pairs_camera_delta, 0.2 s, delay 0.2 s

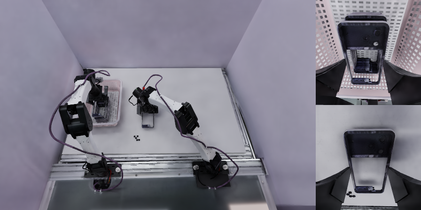R -66 60 1047, -2 30 95, 100 -2 3, 80. L -374 -15 1014, -4 30 95, 100 -6 6, 80. Camera 961, 1 -52 -85

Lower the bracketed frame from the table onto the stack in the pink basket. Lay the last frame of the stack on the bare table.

R: position x=-1 y=-4 z=-1 rotation rx=+1.3 ry=+0.6 rz=+0.5 grip=-14 | L: position x=+2 y=-1 z=+2 rotation rx=+0.9 ry=+0.8 rz=+0.2 grip=-14
